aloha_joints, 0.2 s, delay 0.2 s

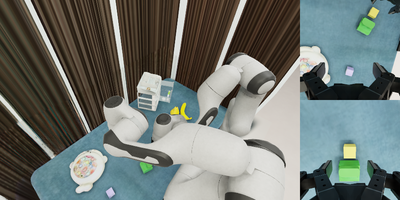R joints 26 2 34 -144 -1 150 123, 238 168 132, 2 6 -100, -95 30 0, 62. L joints 7 -39 5 -152 4 112 45, 328 331 311, -1 0 -100, -98 -17 1, 85. Camera -43 517 1056, 49 -49 -72, -71 -71 0
[0.129, -0.683, 0.094, -2.647, 0.074, 1.959, 0.787, 1.00, 0.454, 0.042, 0.589, -2.515, -0.013, 2.615, 2.148, 0.73]

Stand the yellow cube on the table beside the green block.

done
